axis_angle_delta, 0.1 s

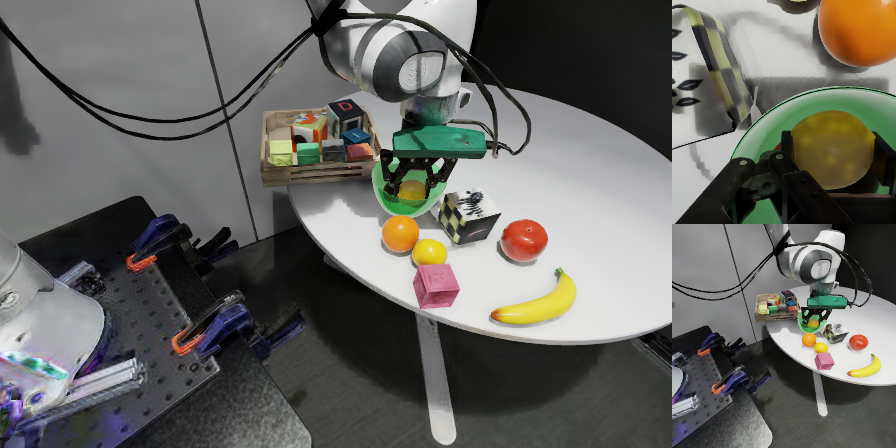R 612 -105 62, 1 -2 -100, -71 70 -2, 56. Camera 155 -388 493, 47 53 -71, 75 -66 0

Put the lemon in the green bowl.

position: -0.1 0.2 -0.8; rotation: 0.58 0.14 0.80 1.8; gripper: 1.6
